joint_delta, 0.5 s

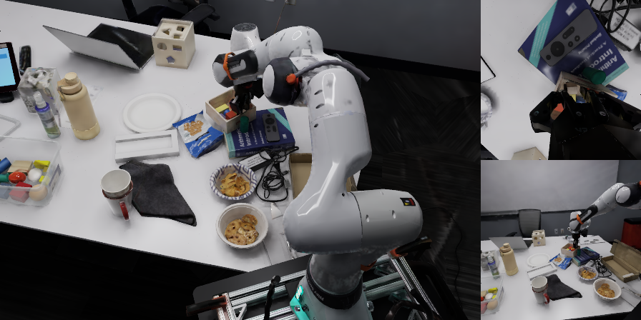R joints -11 62 14 -70 -16 130 -36, 741 -24 84, -1 0 -100, -65 76 0, 38. Camera -365 333 1159, 62 -20 -76, -29 -96 1

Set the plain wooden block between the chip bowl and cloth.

R500504500508500497499499
